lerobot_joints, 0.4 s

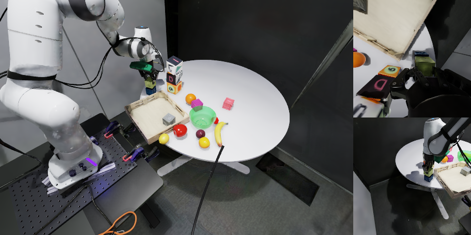R joints 21 32 3 -115 -3 147 3, 553 248 95, 0 0 -100, -41 91 0, 46. Camera 55 -542 758, 46 48 -75, 73 -69 0
{"j1.pos": 21.3, "j2.pos": 32.2, "j3.pos": 2.8, "j4.pos": -114.8, "j5.pos": -2.9, "j6.pos": 146.7, "j7.pos": 2.6, "grip.pos": 52}

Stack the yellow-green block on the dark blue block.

{"j1.pos": 21.5, "j2.pos": 32.7, "j3.pos": 2.6, "j4.pos": -116.2, "j5.pos": -3.1, "j6.pos": 149.6, "j7.pos": 2.9, "grip.pos": 14}
